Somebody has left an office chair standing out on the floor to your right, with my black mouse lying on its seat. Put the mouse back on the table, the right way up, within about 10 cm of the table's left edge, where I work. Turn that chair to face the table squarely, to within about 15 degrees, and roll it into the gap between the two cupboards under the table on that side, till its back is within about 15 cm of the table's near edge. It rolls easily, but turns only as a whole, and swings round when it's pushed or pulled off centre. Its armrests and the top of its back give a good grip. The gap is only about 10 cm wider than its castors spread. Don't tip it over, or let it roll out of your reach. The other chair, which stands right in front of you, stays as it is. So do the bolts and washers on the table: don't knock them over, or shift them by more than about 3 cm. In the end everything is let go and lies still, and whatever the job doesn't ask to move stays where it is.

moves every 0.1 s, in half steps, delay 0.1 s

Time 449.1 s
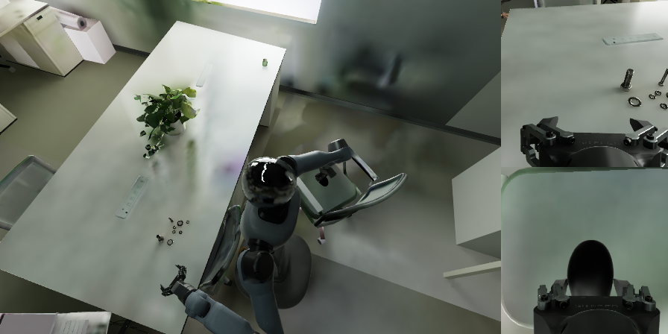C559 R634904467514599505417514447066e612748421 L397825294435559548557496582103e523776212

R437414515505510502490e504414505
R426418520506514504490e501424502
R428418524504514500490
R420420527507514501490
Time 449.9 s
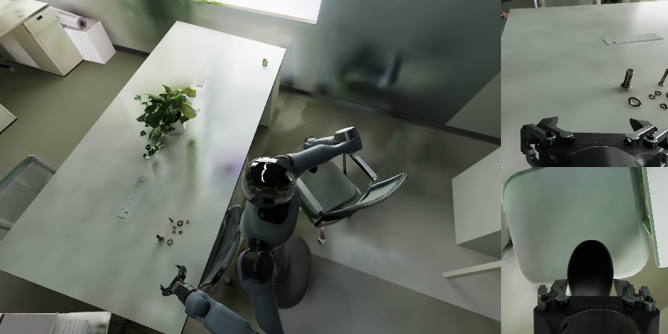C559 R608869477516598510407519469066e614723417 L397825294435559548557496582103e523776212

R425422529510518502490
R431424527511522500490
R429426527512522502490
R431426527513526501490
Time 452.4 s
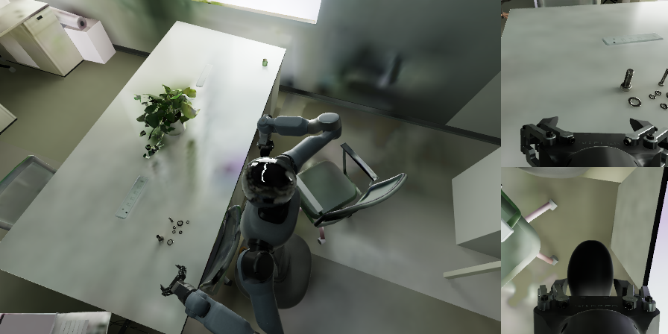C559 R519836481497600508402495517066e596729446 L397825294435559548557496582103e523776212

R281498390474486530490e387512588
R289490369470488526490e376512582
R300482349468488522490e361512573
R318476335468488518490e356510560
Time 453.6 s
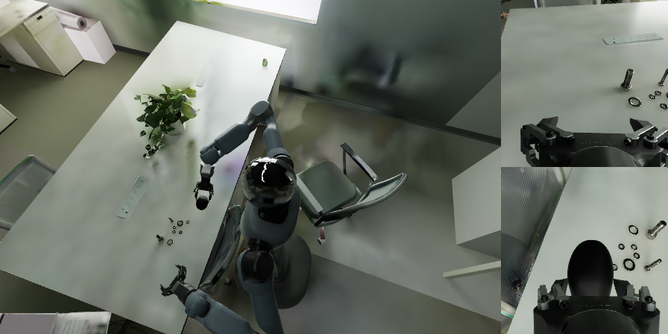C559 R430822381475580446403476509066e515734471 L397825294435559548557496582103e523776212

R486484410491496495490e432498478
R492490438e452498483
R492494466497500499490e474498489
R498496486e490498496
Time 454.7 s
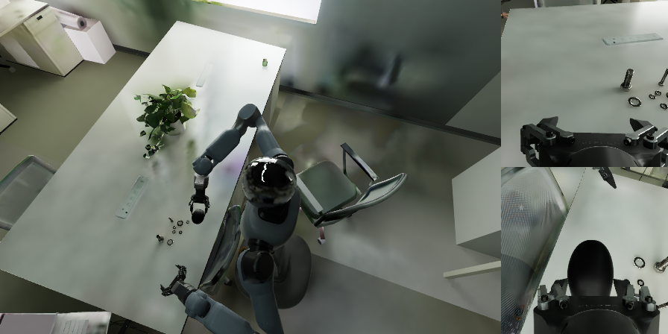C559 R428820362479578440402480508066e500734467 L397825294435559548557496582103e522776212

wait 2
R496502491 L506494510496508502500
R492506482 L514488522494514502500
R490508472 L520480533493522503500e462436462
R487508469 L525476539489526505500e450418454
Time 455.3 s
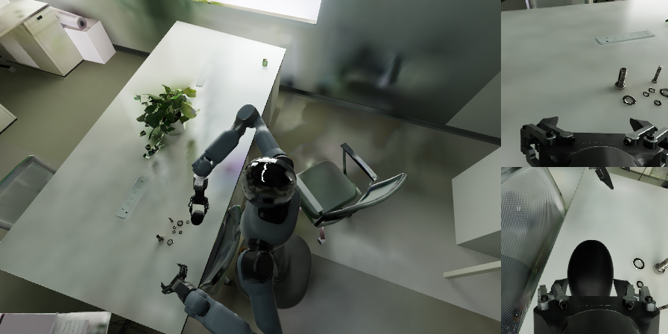C559 R426820360479578441402480508066e498734466 L399823297438559551563499578103e520773210

R486506467 L532476545484530504500
R489506468e464490482 L536472554486534504500
R490506472e467486483 L535468557487536505500e442434475
R490508476 L536468554485536506500e437430479
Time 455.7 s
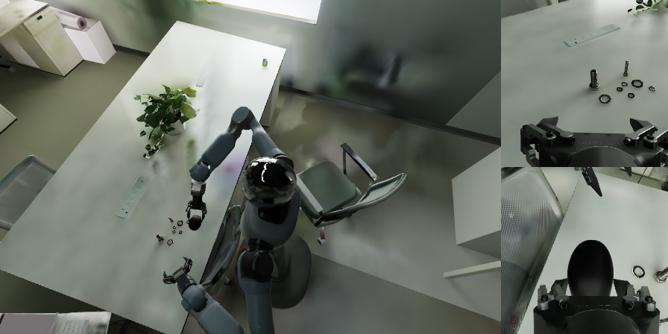C559 R424822353479577440402480509066e492734463 L406818307448563558578508562103e510759203

R495504487 L538472555484536504500
R500502496 L536470554485536506500
L536468554487536505500
L534468555487536505500e428450500
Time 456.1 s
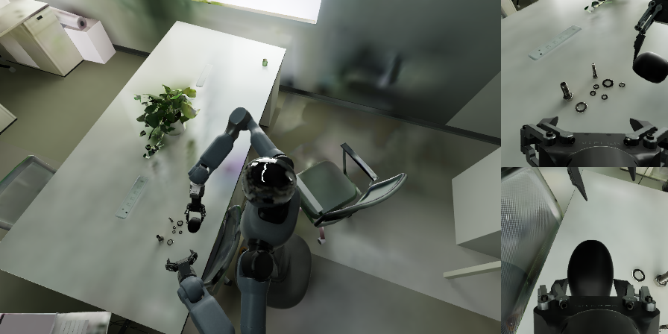C559 R423822351479578440402480508066e489733462 L414813317462568563591516538103e496748200

Re494486496 L531466554485536506500e422446505
Re494484496 L538470554484536504500
L536468554485536506500
L534468555487536505500
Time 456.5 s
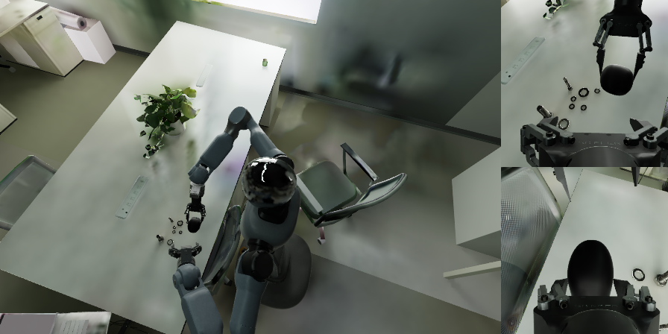C559 R423823351479578441402480508066e489732461 L422807327476573564597522511103e480737202

L528478551489532505500
L520488548490526506500
L513506547491520504500
L507518547494516502500
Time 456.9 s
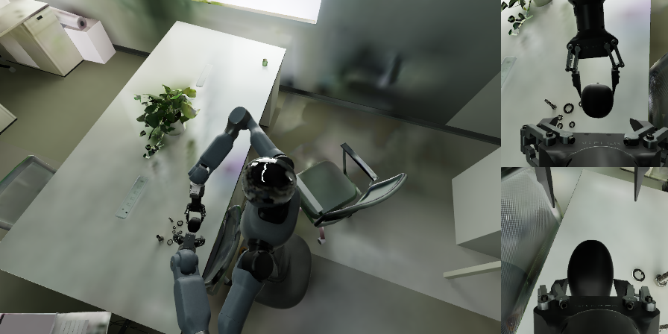C559 R423823351479578441402480508066e488731461 L428804337487578561596526487103e464725208

Re494486496 L499536539496508502500
Re494484496 L494542533
L496532521e458470539
L494526518e466470534
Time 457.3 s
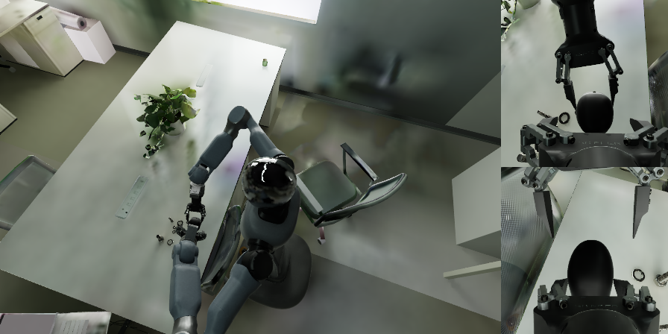C559 R423823351479578441402480508066e488730461 L428810345490579560595526482103e451718218

L493524514
L496524512
L498520510
L497510508
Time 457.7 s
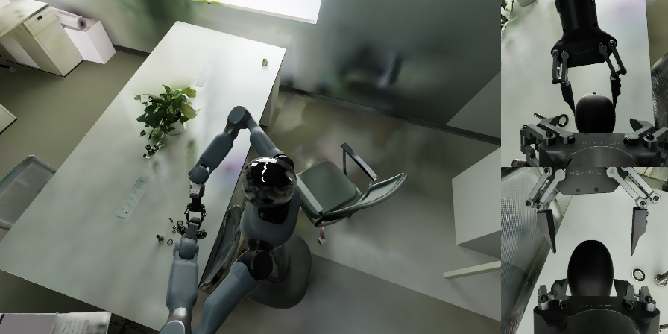C559 R423823351479578441402480508066e488730461 L427815348490579560595526481103e445715223

L496508506e486482519
L497510508e485480521
Re494488496 L494512507
Re494486496 L497512508
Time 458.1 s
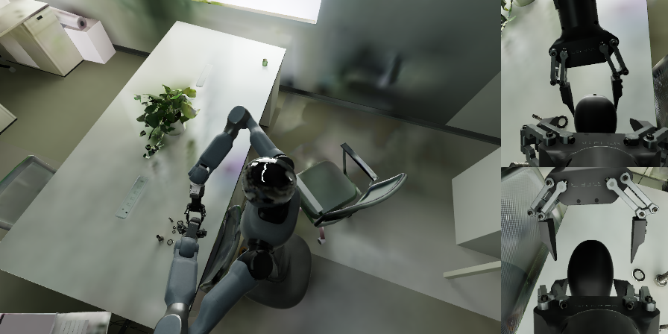C559 R423823351479578440402480508066e488729461 L427817349490579560595526481103e442713227

L498512505
L497506503500500500460
L496502502500500500460e497492508
L499500503500500500460
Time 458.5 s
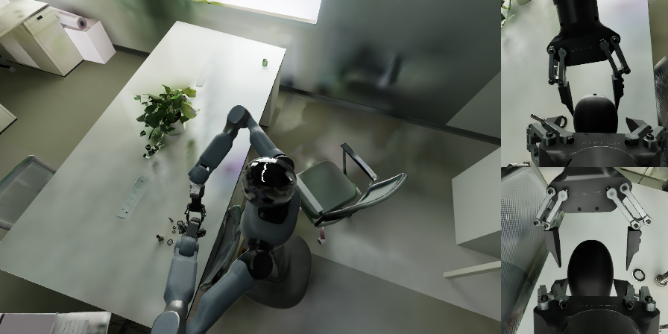C559 R423823351479578441402480508066e487728460 L427818350490579560595526481084e440713229

L497500499500500500460
L496498500500500500460
L496498500500500500460
L494498500501498502460
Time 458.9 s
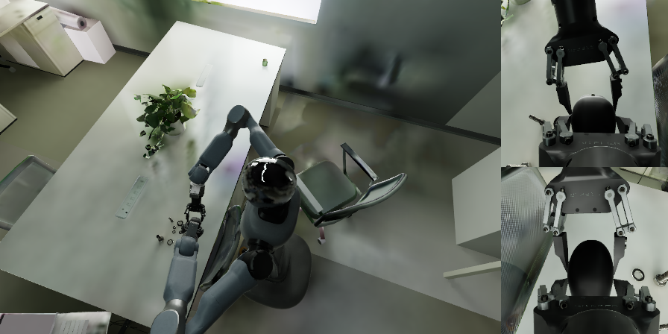C559 R423822351479578441402480509066e487728460 L427818350491579560595525481066e440712229

L496500500
L496500500
hold
hold
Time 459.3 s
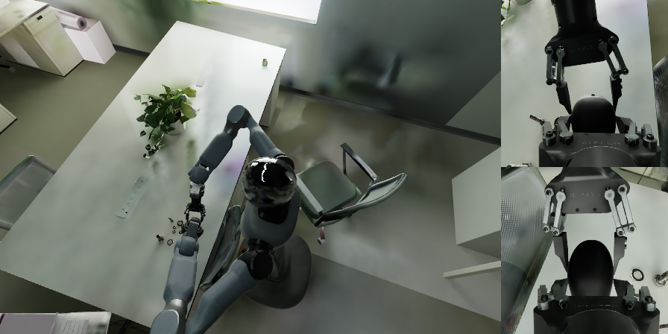C559 R423822351479578441402480508066e487728460 L427818350490579560595526481066e440712229

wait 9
R502500499500500500525
R502500499500500500525
R502502499500498500521
R496500502500500500506 L506500500
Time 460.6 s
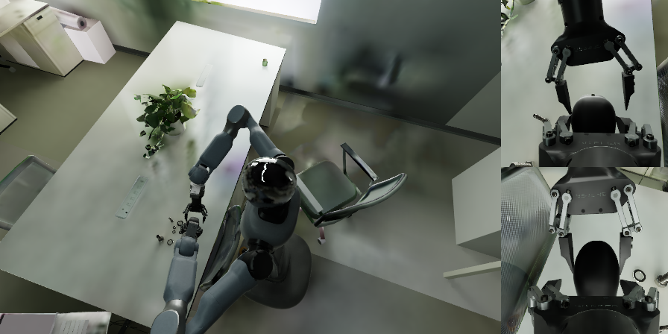C559 R424822351480578440402480508087e487728460 L426818350489579560595527483066e440712229

R493500503 L509500501
R492500506 L507500501
R493498503 L507500501
R497490508 L502500488
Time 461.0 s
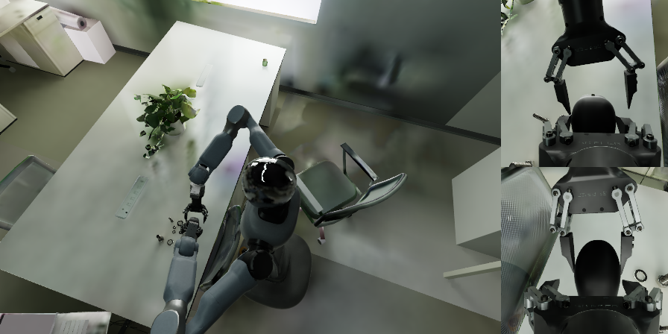C559 R424823351480578440402481508089e488727460 L426818350489579560595527482066e441712228

R499482513 L496500476
R504464526501500502508 L487502453
R509452533501500502508 L480502437
R504460526501500502506 L482500451
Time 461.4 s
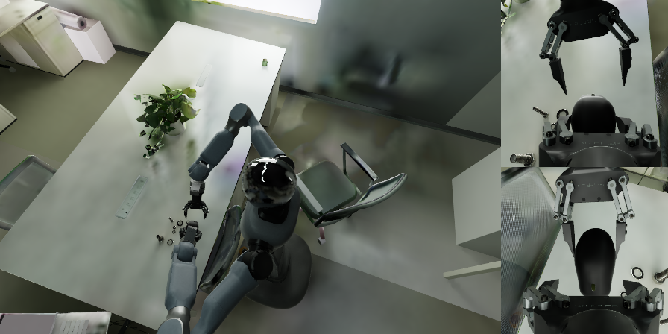C559 R424818355479578441402480508093e491725462 L425818343490579560595526481066e446713223

R505468528500502504508 L480502452504490500490
R508468536499502509506 L477508440509486501490
R509470537499502509505 L483512440508486499490
R511478537498504512500 L479510444511480500490
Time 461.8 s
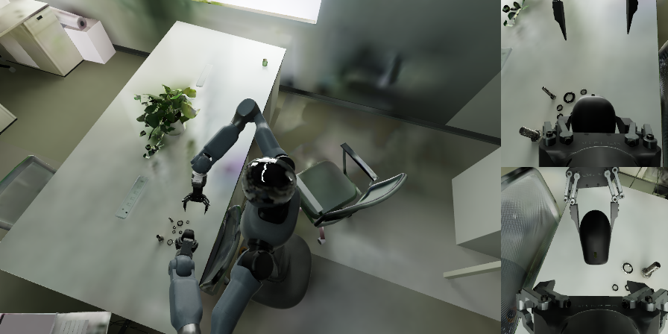C559 R424811362475577441403476509102e500723466 L421820332486577562596527488066e460721212

R511484541498506516500 L474512444515476500490
R512490545499506518500 L477518440517472499490
R512492545498506520500 L475518439516470502490
R512496545498508522500 L475518441518470501490
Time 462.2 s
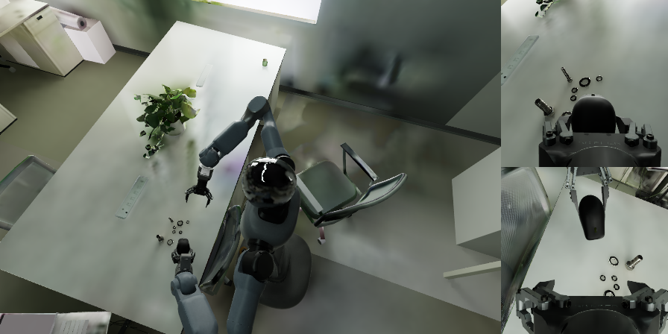C559 R425808371463572442408464514102e514724471 L415822320473570566595528508066e481738202

R514498544498508520500 L475518441518472501490
R515500541498506520500 L475520439516472502490
R510500546498508520500 L476520438516470502490e592552512
R512500545498508520500 L476520436518470501490e584546515
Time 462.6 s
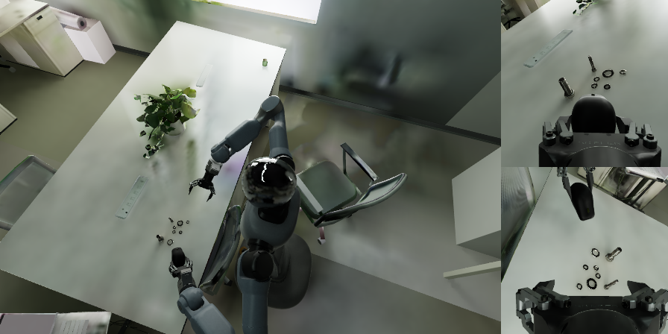C559 R426807381448564444416448519102e532727473 L410825309458561568591528531066e503753201

R512500545498508522500 L475520435518470501490
R511500543498508520500 L472520434515470500490
R511500543498508520500 L476520436515470500490
R510500546498508520500 L476520436516470502490
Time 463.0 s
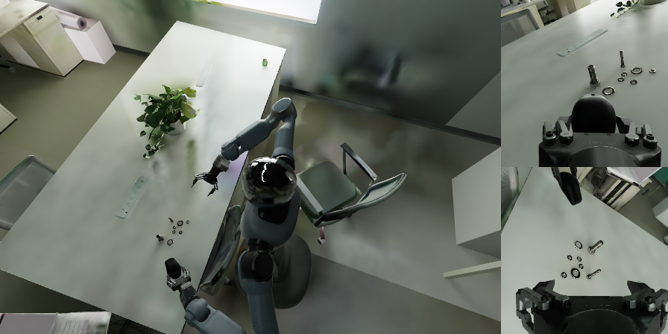C559 R426806391434554447428435524102e548731472 L404829297443552564581523553066e518761205

R513502547498508520500 L477524436518472501490
R509500548498510520500 L477524436517472499490
R508502551498510520500 L474522433517470499490
R508502551498510522500 L474520437518470501490
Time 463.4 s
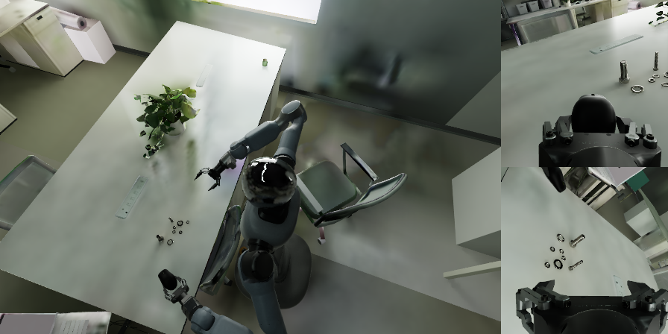C559 R427805400423541450441424528102e560733469 L399832285430543557568516571066e527768209

R510506554498510520500 L474522437516470502490
R509506553498508520500 L476522436516472502490
R508504555498510520500 L476520436516472502490
R509506557498510520500 L477526436513474501490
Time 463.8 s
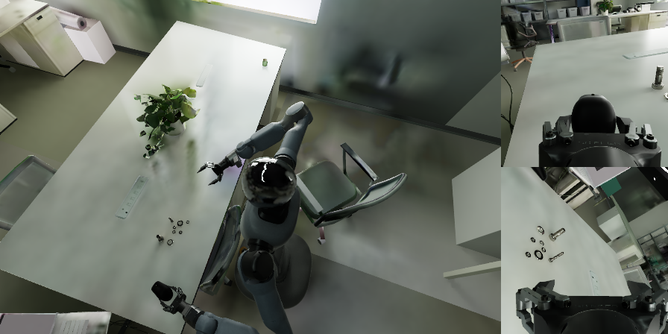C559 R428804410415525455458415533102e565733467 L393835273419536546551508585066e533775215

R509506559498510522500 L478530438513478501490
R508508555500510520500 L480530441511482500490
R509508553500510520500 L481538445506490500490
R509504557499510524500 L482544447504494500490
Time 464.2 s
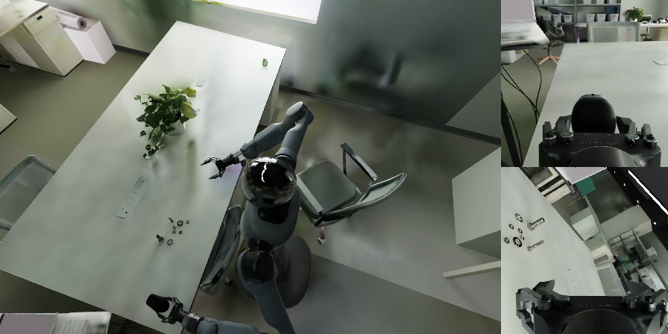C559 R429803422408509461476410536102e565732467 L388840261413532537539500592066e534780219

R509510548499508518500 L486542452
R506512541499506513500 L492534466
R505504539500506515500 L494530474
R507508532501504513500 L495526483
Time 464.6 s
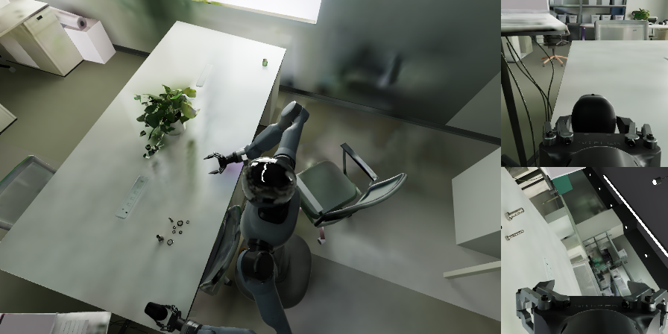C559 R430802431406494466492408538102e560733470 L385848253412531535537499593066e531784219

R506508524501502508500 L497520488
R503506512 L498514496
R502506506 L499512498
R502504499 L500506500500500500523
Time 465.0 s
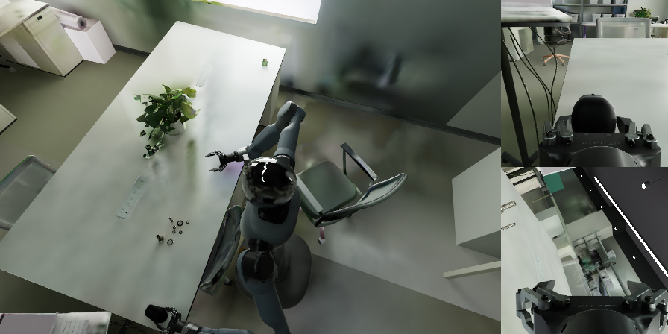C559 R430803435406489468498407537102e556733471 L385851251412531535537499593066e529785220

L500502500500500500523
L501500502500500500520
L501500502500500500507
L500502500
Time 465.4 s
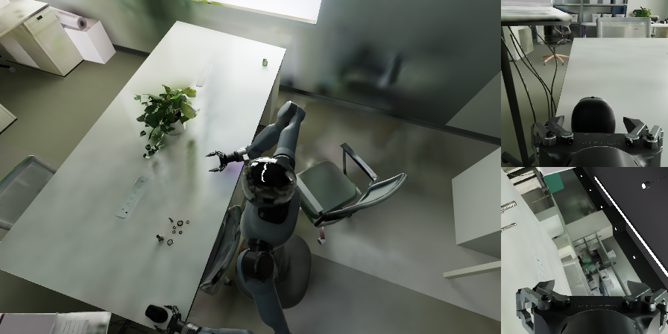C559 R430803435406489468497407537102e555733471 L384852251412531535537499593087e529785220

L500502500
L502502499
L508482499
L516462498
L521440498500500500508
L522430502501500502508
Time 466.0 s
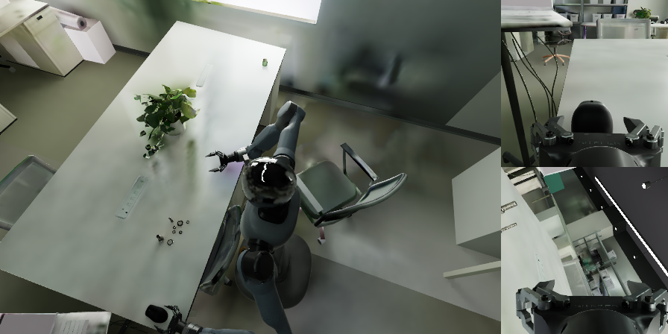C559 R431803435406490467497407537102e555733471 L387847250412532535536499593089e532782219

L516446502501500502506
L514456503500500500508
L515456500500500500506
L513456501
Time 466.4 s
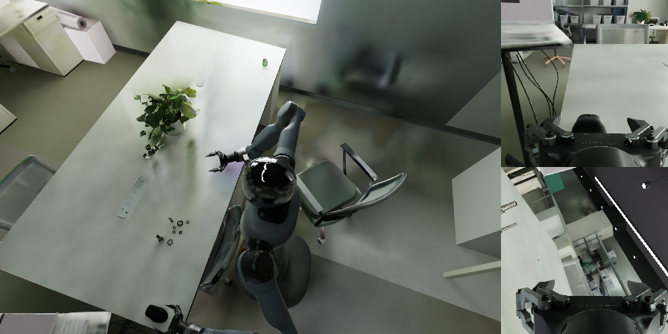C559 R431803435406490467497407537102e555733471 L390837250412531535536499593099e537776218

L512468502
L508478503
L507482501
L506482500
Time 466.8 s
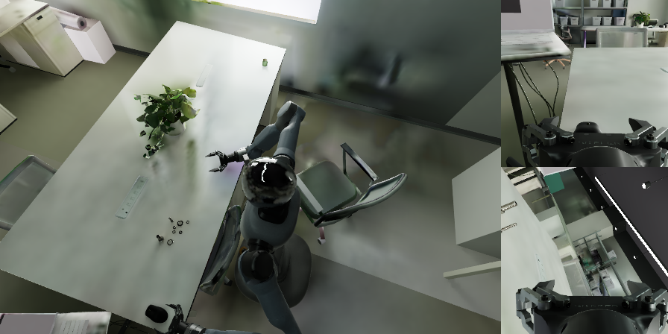C559 R431803435406490467497407537102e555733471 L392831250411531535536500593101e541773217

L506482500
L507484501
L505484502
L505484502
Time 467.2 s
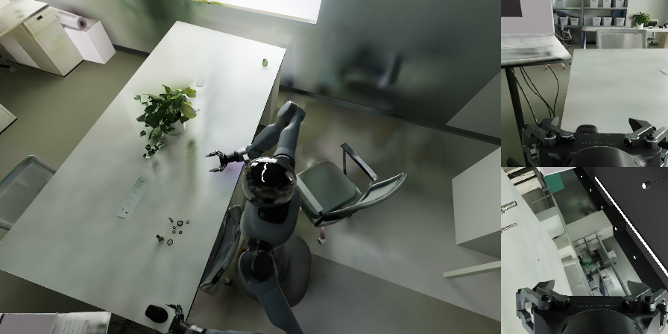C559 R431803435406490467497407537102e555733471 L393828250411531535536500593101e542771217

L504486500
L503494501
hold
hold
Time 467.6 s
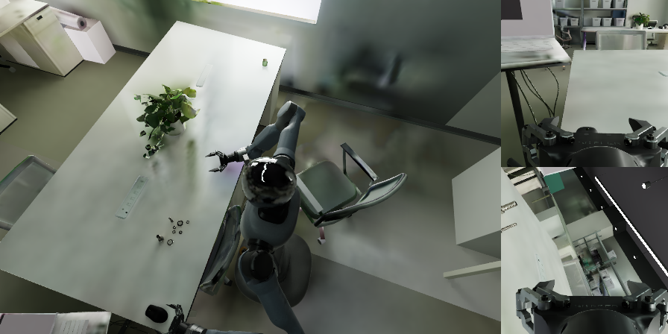C559 R431803435406490467497407537102e555733471 L394826250411531535536500593101e543770218

hold
R503504497497500499500e498500501
R511516489496500495500e496500502
R525534477494498492500e492500501
R538548460491496489500e486502504
R550560449487494484500e484502504
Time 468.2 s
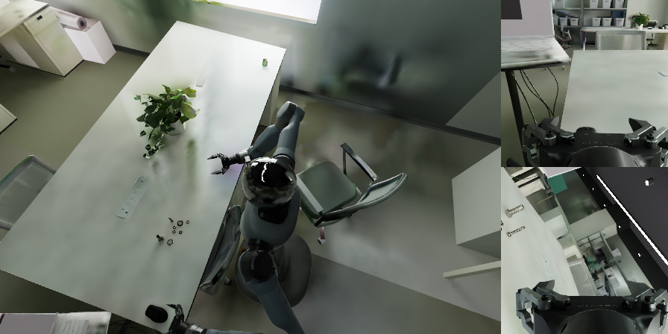C559 R434808432406493467493409540102e554733471 L394826250412531535536499593101e543770218

R568572439484494478500e482500503
R583576435483494475500e478498505
R595574432482494473500e476498504
R606570432481494471500e474498504
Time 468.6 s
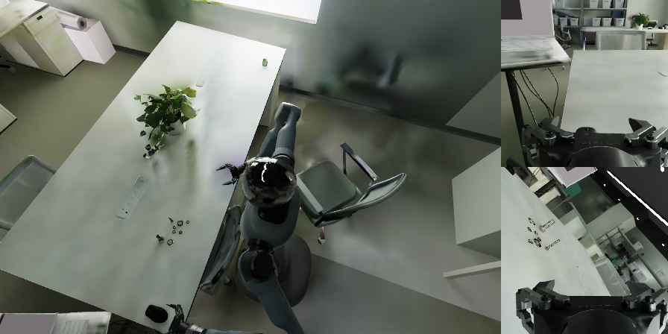C559 R450824420407504463477416549102e550733472 L394826250412531535536499593101e543770218

R619568431482494468500e472498505
R627560436483496466500e469498504
R636550441483498464500e469496504
R641540449485498463500e468496502
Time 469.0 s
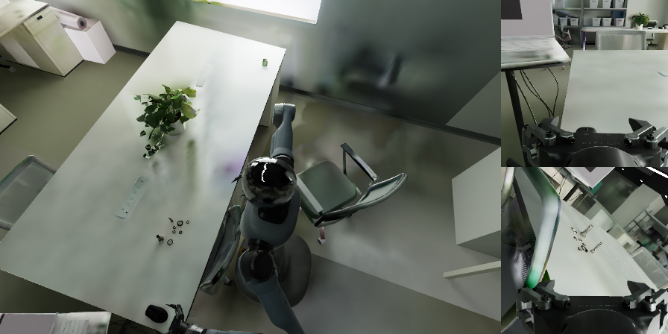C559 R476838407411521459457431558102e544733473 L394826250412531535536499593101e543770218

R643530459486500462500e468494502
R642518467488502462500e468494502
R639506474490502461500e468492502
R632496484492504464500e470492500
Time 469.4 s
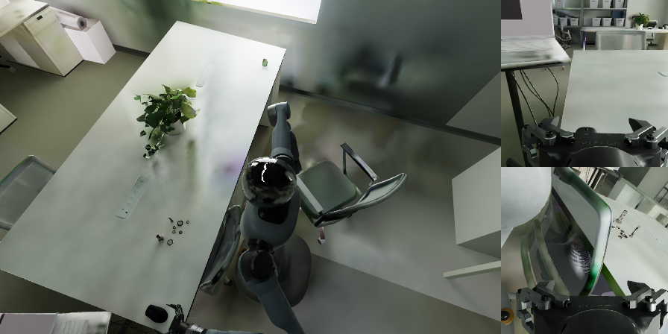C559 R506844399420541456440451563102e537732473 L394826250412531535536499593101e543770218

R622488492494506466500e472494501
R613484496497504467500e474492500
R598478500498504470500e476492499
R584478504500506474500e480494500
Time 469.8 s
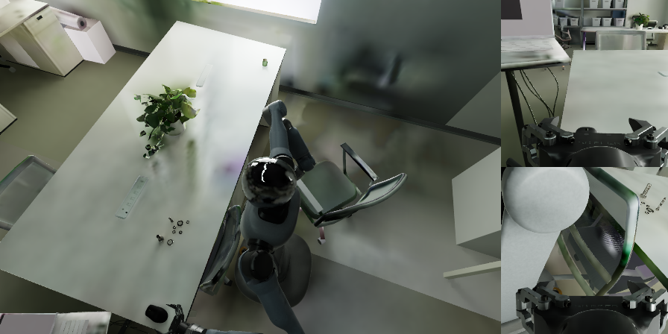C559 R532841398431558457432469566102e531730473 L394826250412531535536499593101e543770218

R571478505502506478500e484494498
R554480505501504482500e487494499
R536484504501502487500e488496498
R519490503500502494500e494498500
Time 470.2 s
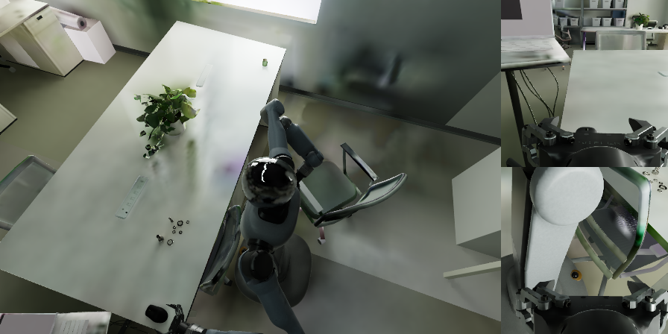C559 R546837400440568459430479568102e528729473 L394826250412531535536499593101e543770218

R504496500e500500500
hold
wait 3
R535508511506502493500e513504501
R629522539519506473500e548512501
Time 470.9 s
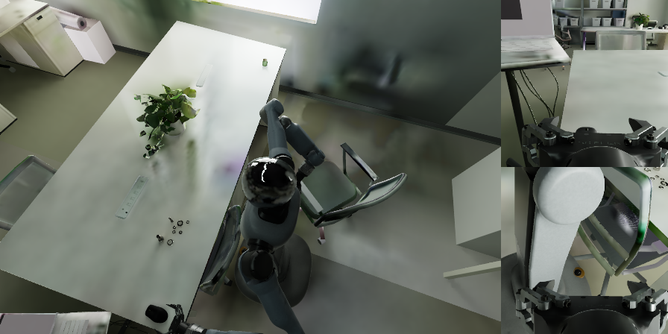C559 R549837400441570460430480569102e529729473 L394826250412531535536499593101e543770218

R755518567531508446500e591518499
R865476564537504424500e624520491
R742468533523500451500e581512492
R762418510518496445500e589506484
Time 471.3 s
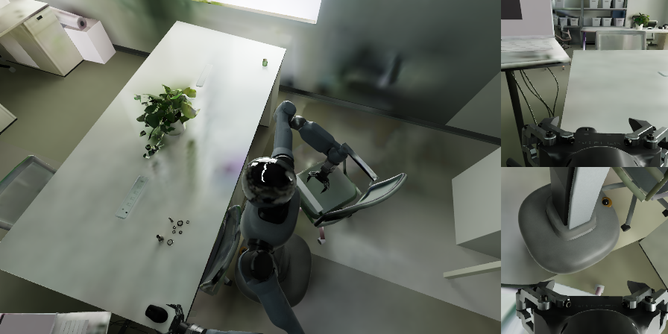C559 R600837411471593479428493569102e546732472 L394826250412531535536499593101e543770218

R849348499522492424500e619498470
R750370482509496444500e586498477
R692360476502492454500e569492473
R704332473503488449500e577486468
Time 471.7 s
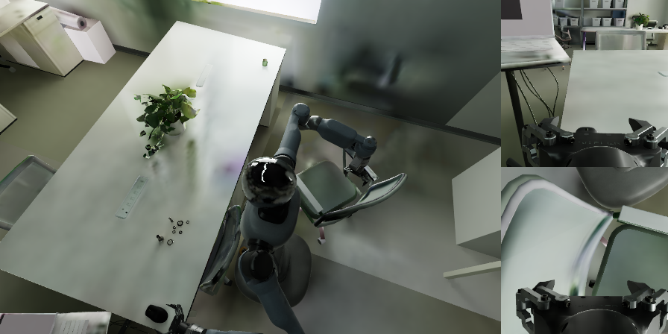C559 R654812411512599490427516566102e564732468 L394826250412531535536499593101e543770218

R665338459499492455500e566486470
R559438491500496485500e523494488
R510492502
hold
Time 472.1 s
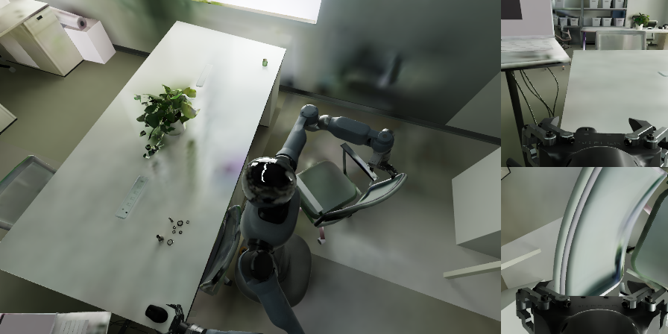C559 R679789406534594491429532563102e573730464 L394826250412531535536499593101e543770218

hold
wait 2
R496504486505504496500
R494508476510508492500
R489514459517512489500
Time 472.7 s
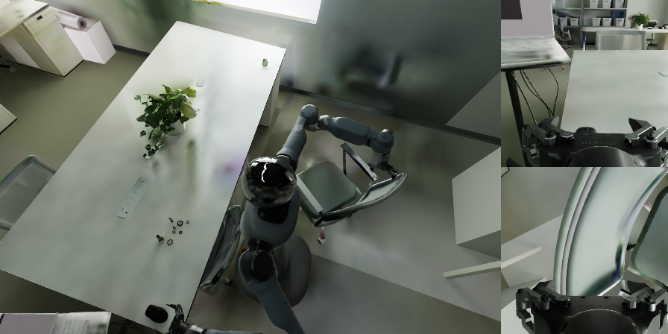C559 R680789405536593493431532565102e574730463 L394826250412531535536499593101e543770218

R486516452521514489500
R482518436522520486500
R480520437526522485500
R479522435526522485500
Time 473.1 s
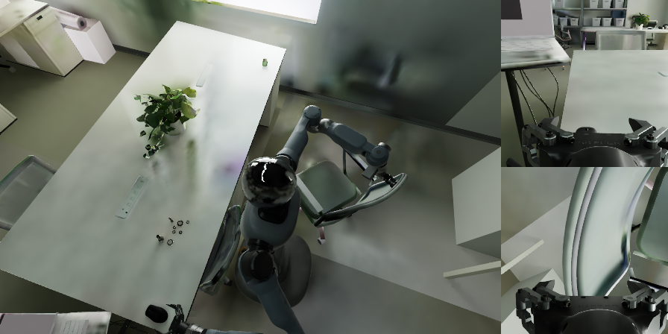C559 R678792395547588505443526578102e578730461 L394826250412531535536499593101e543770218

R479522435526520485500e536514478
R484530446523518488500e538514476
R487536449520516492500
R498544470519510494487
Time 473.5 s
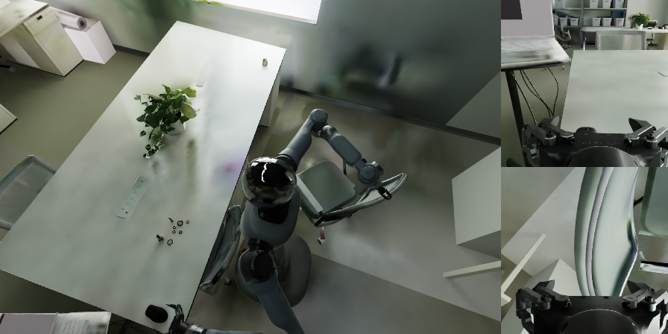C559 R676796385556582513454518587102e584732457 L394826250412531535536499593101e543770218

R502548478516508498487
R501534493509504501491
R504528500504500500485
R510528502504500500487
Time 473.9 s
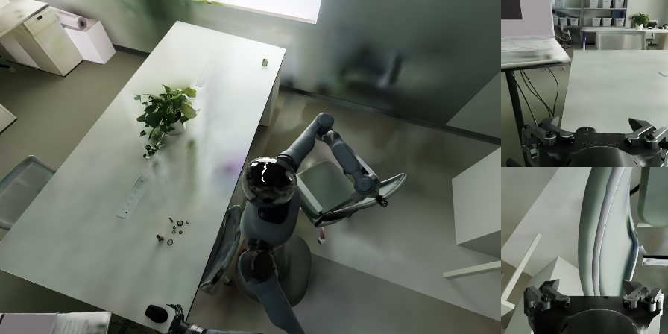C559 R677803381558579517458511590089e590733453 L394826250412531535536499593101e543770218

R504530500505500502491e516492487
R506522504e514488488
R505512502503500501500
R503512503
